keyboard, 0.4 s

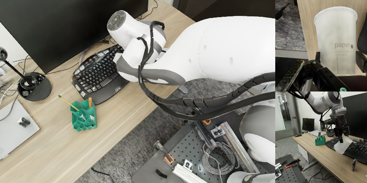R 72 675 480, 38 91 19, -68 13 72, 66. Camera 857, 1 89 45, 100 -1 0

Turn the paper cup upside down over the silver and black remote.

> d31 r12 w29 i13 e5 l11 x1
